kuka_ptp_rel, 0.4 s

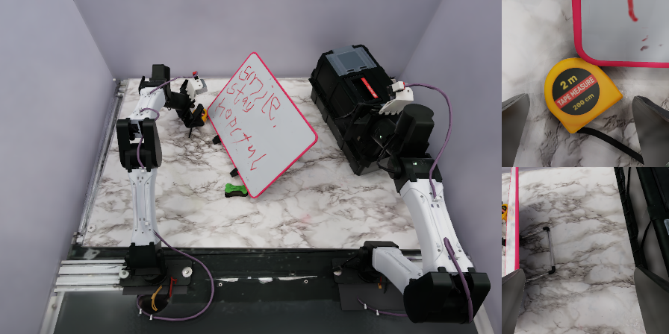R joints -2 54 51 -12 -20 13, 329 -249 282, 91 31 -26, 22 -92 -32, 92. L joints 2 147 129 -44 45 55, 573 225 33, 33 -69 -64, -91 -42 -1, 92. Camera -202 35 946, 51 -1 -86, -1 -100 0

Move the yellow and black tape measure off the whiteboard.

L: PTP_REL {A1 0.01, A2 -0.06, A3 -0.13, A4 0.01, A5 0.00, A6 0.02}
